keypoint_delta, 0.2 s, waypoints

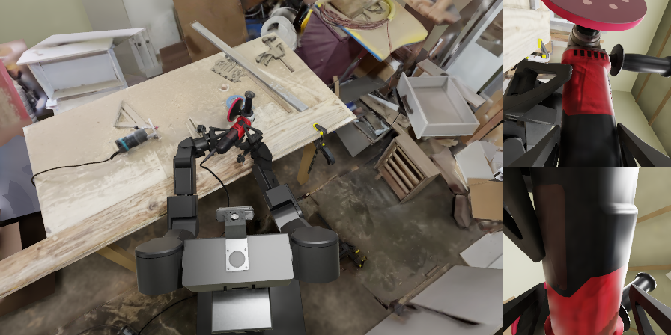R -72 988 745, -58 -72 38, 64 -69 -34, 83. L -118 986 707, 93 0 38, -6 -99 15, 53. Camera 1214, -2 87 49, 100 2 0

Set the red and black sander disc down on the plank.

R498502499528472487475529516 L500499500502542494496461506
